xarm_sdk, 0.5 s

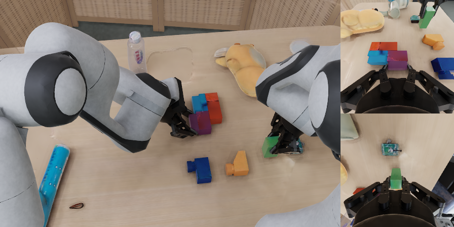R 356 -311 72, 1 27 -96, -100 1 0, 29. L 477 -103 22, -1 -65 -76, -100 2 0, 52. Camera -152 37 1078, 53 -7 -84, -13 -99 0
right.set_servo_cartesian([355.7, -310.6, 72.4, -179.9, 15.5, -90.8])
right.set_gripper_position(289)
left.set_servo_cartesian([477.3, -103.3, 22.2, -179.7, -40.2, -91.2])
left.set_gripper_position(519)

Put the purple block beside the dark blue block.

right.set_servo_cartesian([353.3, -310.6, 70.5, -179.9, 15.7, -90.8])
right.set_gripper_position(0)
left.set_servo_cartesian([477.9, -103.2, 22.9, -179.7, -40.3, -91.1])
left.set_gripper_position(120)
